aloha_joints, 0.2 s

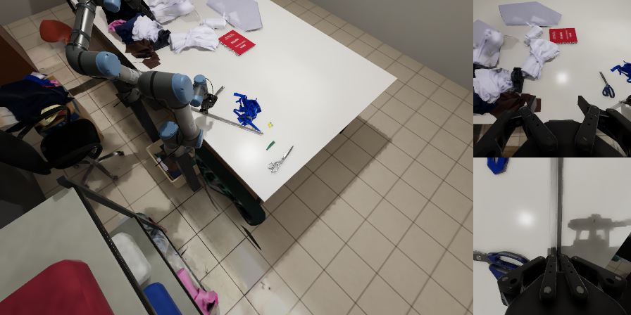R joints -51 -88 -145 -38 88 103, 337 -211 28, 1 -3 -100, -90 -43 0, 3. L joints -45 -54 -110 -85 70 40, 374 365 436, 48 0 -88, 1 -100 0, 88. Camera -187 -1091 1300, 31 32 -89, 74 -67 2
[-0.783, -0.936, -1.924, -1.479, 1.225, 0.702, 1.00, -0.889, -1.542, -2.525, -0.657, 1.539, 1.790, 0.04]

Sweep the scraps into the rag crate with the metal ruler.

[-0.783, -0.936, -1.924, -1.479, 1.225, 0.702, 1.00, -0.920, -1.582, -2.487, -0.645, 1.543, 1.663, 0.00]
